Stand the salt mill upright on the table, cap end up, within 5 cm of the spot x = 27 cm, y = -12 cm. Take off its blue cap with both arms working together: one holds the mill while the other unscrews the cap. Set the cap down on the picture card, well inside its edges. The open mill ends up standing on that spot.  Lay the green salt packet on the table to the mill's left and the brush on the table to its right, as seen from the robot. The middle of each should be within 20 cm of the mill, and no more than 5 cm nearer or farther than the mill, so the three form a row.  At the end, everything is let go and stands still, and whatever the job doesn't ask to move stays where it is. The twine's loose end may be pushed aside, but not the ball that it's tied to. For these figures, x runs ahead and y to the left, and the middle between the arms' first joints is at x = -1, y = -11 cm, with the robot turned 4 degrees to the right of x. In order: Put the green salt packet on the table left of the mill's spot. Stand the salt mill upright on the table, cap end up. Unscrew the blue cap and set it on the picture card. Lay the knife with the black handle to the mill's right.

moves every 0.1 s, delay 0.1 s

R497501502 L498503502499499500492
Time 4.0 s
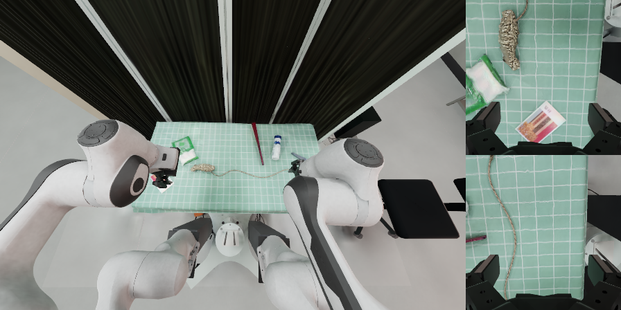C570 R563644274501600497496498400085e556558157 L436641284501600501498501400085e431558165

R493503504 L496506504499498499492
R485506509500498500500 L492513510497496499486
R476510514500497500500 L488520515496494498492
R466515519499496501500 L483529522494492498486
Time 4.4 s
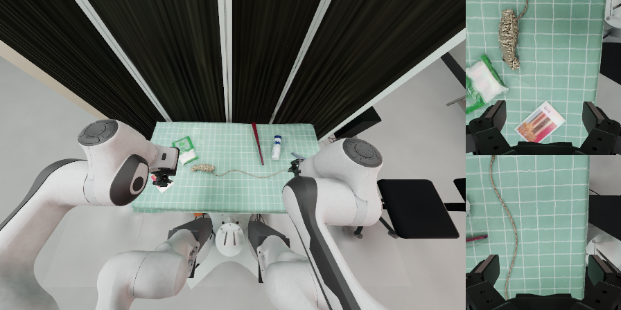C570 R562644275501600498498498400085e556558158 L435642284502600500499500400071e431557167

R460519523499496501500 L479534527492490497492
R458521525498496501500 L478537530491489497486
R457522527498496501500 L478539532490488497492
R457521527498496501495 L479539533490488496486
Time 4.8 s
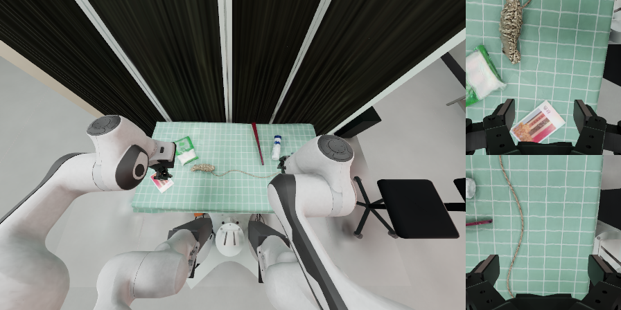C570 R552649280501600499503499400085e557555164 L429651290504600494506494400055e431553179

R456521528498496501495 L480539533490488496492
R456521528498496502495 L480538533491488496486
R456521528498496502500 L480538533491488496492
R456521527498496502500 L480538533491488496486
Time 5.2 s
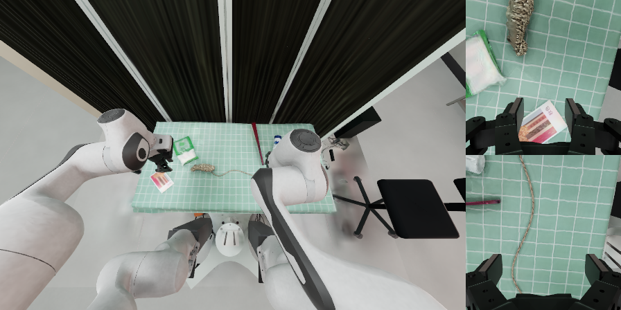C570 R540654287500600499509499400079e556552175 L422661297508599486516485402038e430550197

R456521527498496501500 L480539534491488496492
R455522527498496501500 L480539534491488497486
R455522528498497501500 L479540534491488497492
R455523528498497502500 L479540534491487497486
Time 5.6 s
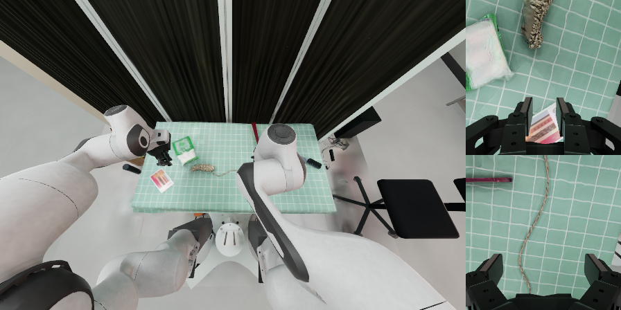C570 R528658294500600499514499401079e555550186 L416672305513597479525476406022e429551216

R455523528498496502500 L479540534491487496492
R455523528498496502500 L479540533490488496486
R455523528498496501500 L480539532490488496492
R455523528498496501495 L481537530490489496492
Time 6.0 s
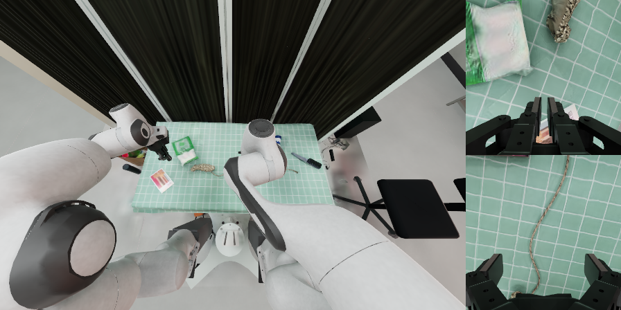C570 R516664301499600499519499402079e552550199 L409682313518595474534469411005e426557233

R456523528499496501495 L482536529490489496500
R457523529499496500495 L485530525491490496500
R458524529499496500500 L488525522493491497500
R457524529499496499500 L493516515495494498500
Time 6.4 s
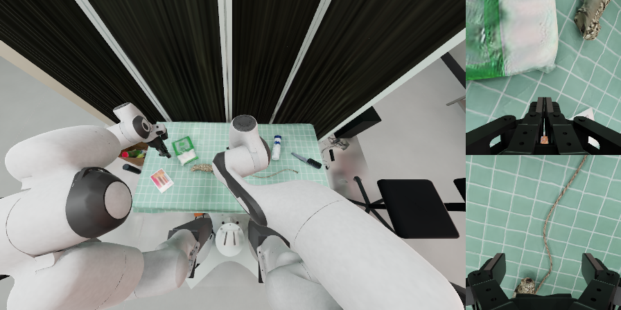C570 R504668307497600498524499403073e549552211 L404692320523592469541462417001e423564247

R457524530499495499500 L498508510496496498500
R457524530500495500500 L501503505497497498499
R457524530500495500500 L502500503498497498499
R457525530500496500500 L502500502498497499499
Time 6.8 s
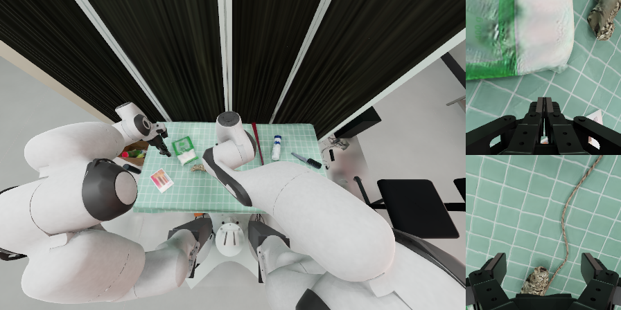C570 R492673314497600498529499404072e545556222 L402695322525591467542460419001e422568251

R457525530499496500500 L502501501498497499499
R456525530499496500500 L502501501498497499499
R456525530499496500500 L501502500
R456525530499495499495
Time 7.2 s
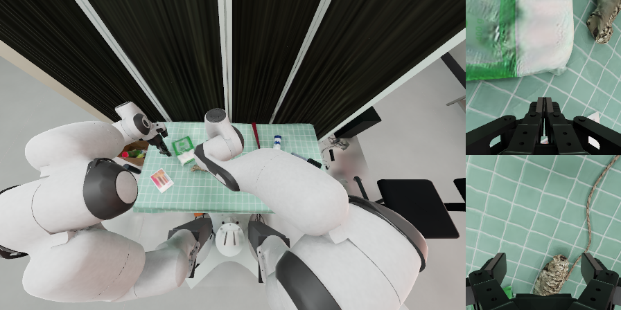C570 R481679321496600498534500406072e541562233 L403695323526591467543458420001e422569252

R457524529499495499495
R457524528499496499500
R458524528499496499500
R459524528498496498500
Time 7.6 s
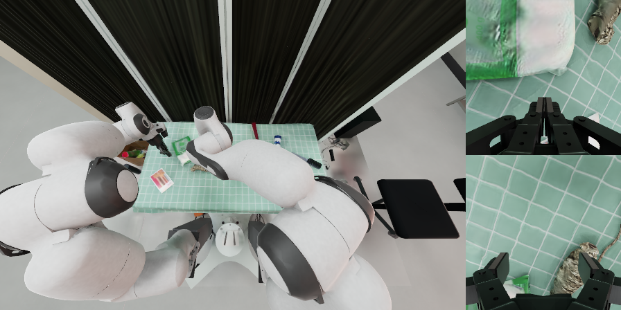C570 R468684328495600499539501408067e536569243 L403695323527590466544457421001e421569253

R459524528498495498500
R461523528498496498500
R464522527499496498500
R471520523499497498500
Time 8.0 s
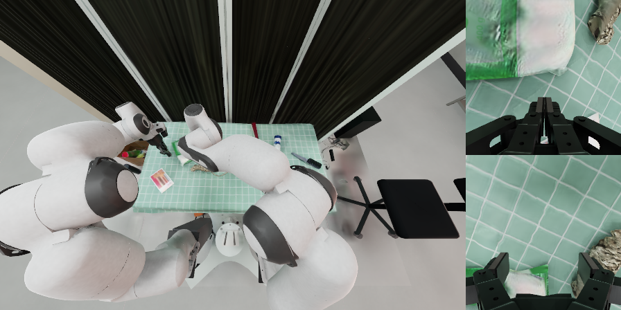C570 R457689335494600498543501410067e530579250 L403695323527590466544457421001e421569253

R476518520499497498500
R481515517499497498500
R484513515499497498500
R487511513500497498500
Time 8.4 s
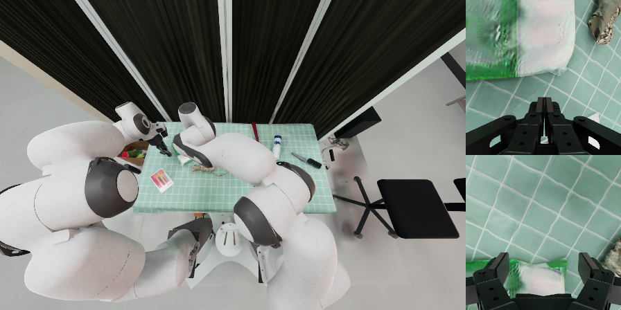C570 R449693339494600498545501411067e525587255 L403695323527590466544457421001e421569253

R489510512500497498500
R493509509500498497500
R495509508499498497500
R495509507499497497500
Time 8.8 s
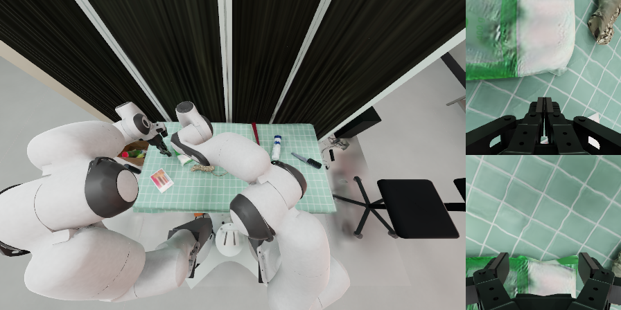C570 R446694342493600498546501411067e523591256 L403695323527590466544457421001e421569253

R494509508500497497500
R494509508500497497500
R496508506500498497500
R498507505500498498500
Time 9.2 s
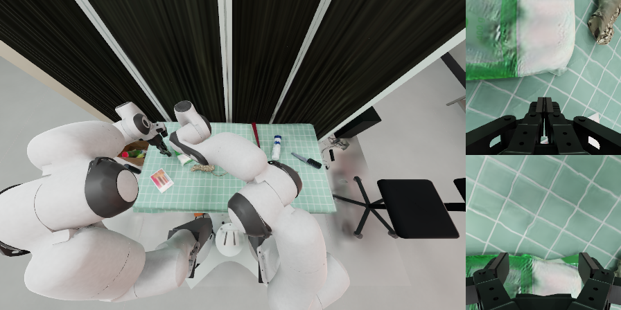C570 R444695343494600498547501412067e522594257 L403695323527590466544457421001e421569253

R500506504500498498500
R502506503500498497500
R502506503499498497500
R502506502499498497500
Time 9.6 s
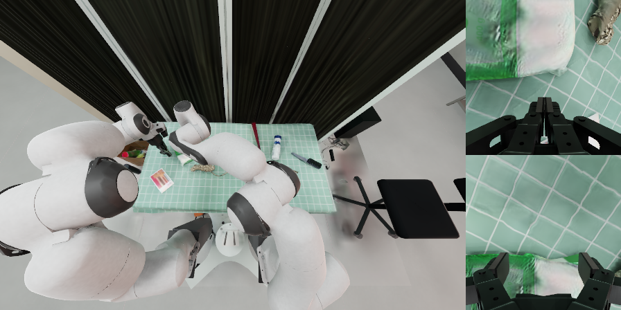C570 R443695343494600498547501412067e521595258 L403695323527590466544457421001e421569253

R501505502
R500504502
R500502501
hold
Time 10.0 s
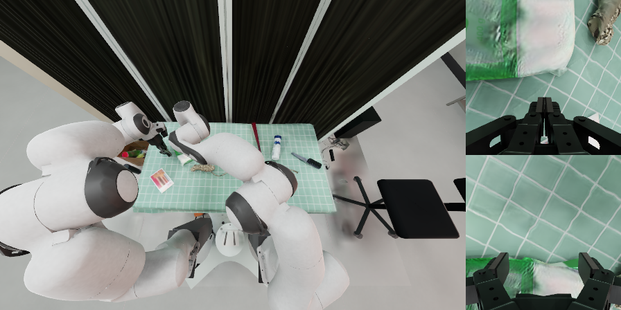C570 R444697344496600497548499412067e520597258 L403695323527590466544458421001e421569252

hold
hold
hold
hold
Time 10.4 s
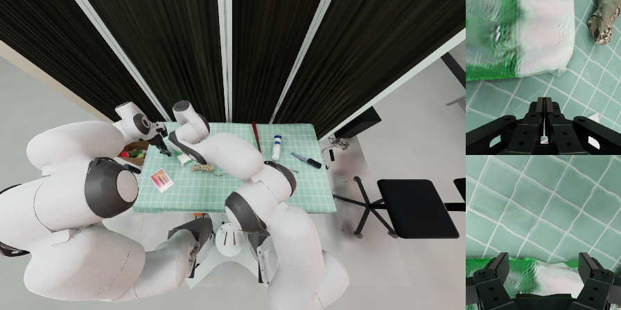C570 R444697344496600497548499412067e520598258 L403695323527590466544457421001e421569253

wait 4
R500503498 L500503501
R499506498 L500507501
R498515497 L500516501501501500499
R496523496500501500500 L499524502
R495530496 L498532504
R493532497501502501500 L498536506501502500499
R493527500502503502500 L498533507
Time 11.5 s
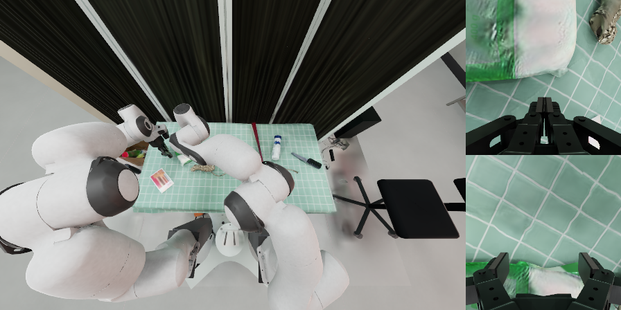C570 R444702342497600495549497413067e519599259 L403699321526590466544457421001e421570253

R493523501503503502500 L498529508
R493519502503503501500 L497524509502502499499
R494515502502503501500 L497521510502502499499
R494511502502503501500 L496517511503502499499
